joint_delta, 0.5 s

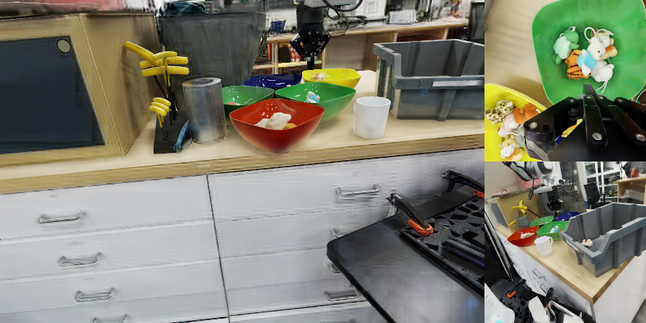R joints 2 16 2 -105 -1 115 6, 596 35 149, -11 0 -99, 6 100 -1, 0. Camera -103 572 305, 81 -33 -48, -42 -91 -7

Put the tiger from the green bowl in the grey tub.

R512473482451514566732540
